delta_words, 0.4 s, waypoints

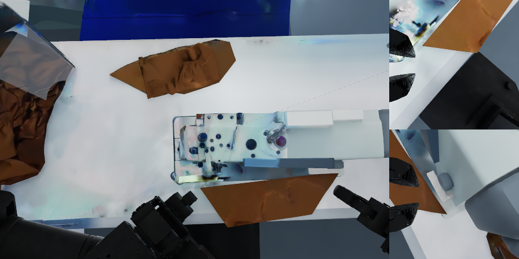R 377 737 -67, -9 95 31, 87 22 -44, 28. L -4 804 -102, 20 98 3, -73 17 -67, 27. Camera 862, 3 99 11, 100 -3 0

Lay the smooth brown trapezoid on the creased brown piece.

R right 25 down 74 near 8 tipnear 3 cw 8 tipright 12 open 1 L right 74 down 11 near 1 tipnear 1 cw 7 tipleft 11 open 1
